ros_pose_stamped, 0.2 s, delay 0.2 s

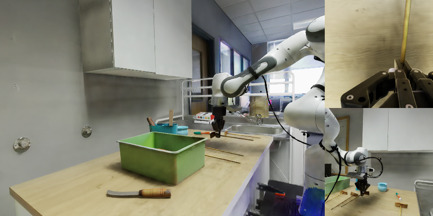R 438 -236 60, 6 0 -100, 8 100 1, 6. Camera 75 786 292, 59 -81 -6, -81 -59 -4
pose: {position: {x: 0.4378, y: -0.2364, z: 0.0603}, orientation: {x: 0.039, y: 0.999, z: 0.003, w: 0.030}}
gripper: {position: 0.0064}

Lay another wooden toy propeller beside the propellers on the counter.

pose: {position: {x: 0.4449, y: -0.2198, z: 0.0294}, orientation: {x: 0.010, y: 0.999, z: -0.001, w: 0.039}}
gripper: {position: 0.0000}
